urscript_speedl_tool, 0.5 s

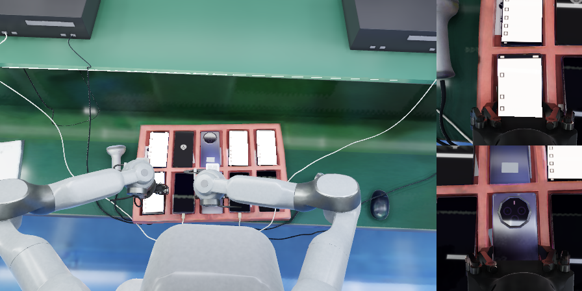R -4 1281 463, 0 97 25, 100 0 2, 77. L -220 1277 471, -1 98 20, 100 0 3, 78. Camera 1314, 1 88 47, 100 -1 0

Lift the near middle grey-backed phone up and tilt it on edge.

speedl(in_tool([0.029, 0.014, -0.078, 0.08, 0.07, 0.01]), a=5) # right
rq_move(150) # right
speedl(in_tool([0.016, 0.012, -0.044, 0.00, 0.02, 0.00]), a=5) # left
rq_move(150) # left
